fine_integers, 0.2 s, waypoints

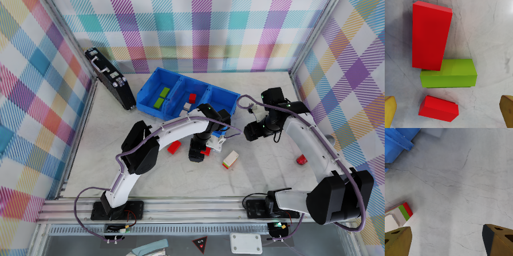R 269 -254 152, 26 9 -96, 34 -94 0, 65. L 242 -7 73, 2 20 -98, -99 14 1, 93. Camera -109 -2 852, 50 1 -87, -1 -100 -1
26854,-25396,15158,-30255,-5273,-4179,6539,24236,-742,7330,-19602,22535,2090,9349

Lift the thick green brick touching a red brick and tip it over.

27551,-25121,16663,-30040,-5261,-5058,6564,24333,-600,7369,-19675,22477,2129,9428
